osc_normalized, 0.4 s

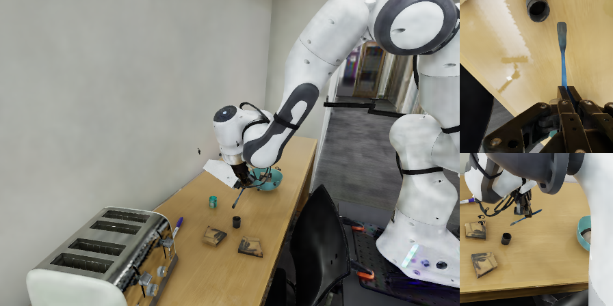R 525 -46 163, -1 -47 -88, 93 -33 16, 7. Camera 240 706 607, 39 -85 -37, -90 -43 2

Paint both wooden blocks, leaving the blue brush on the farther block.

[-0.097, 0.054, -0.070, -0.013, 0.088, -0.002, 0.99]
